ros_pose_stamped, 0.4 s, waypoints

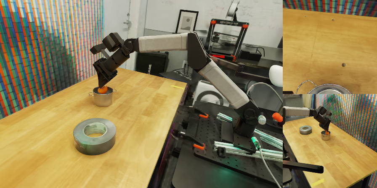R 623 67 94, 68 13 -72, 20 -98 0, 28. Camera 181 658 425, 34 -83 -44, -90 -42 11
pose: {position: {x: 0.6228, y: 0.0669, z: 0.0939}, orientation: {x: -0.923, y: -0.092, z: -0.371, w: 0.035}}
gripper: {position: 0.0278}

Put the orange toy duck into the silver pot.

pose: {position: {x: 0.6274, y: 0.0672, z: 0.0623}, orientation: {x: -0.928, y: -0.092, z: -0.360, w: 0.035}}
gripper: {position: 0.0000}
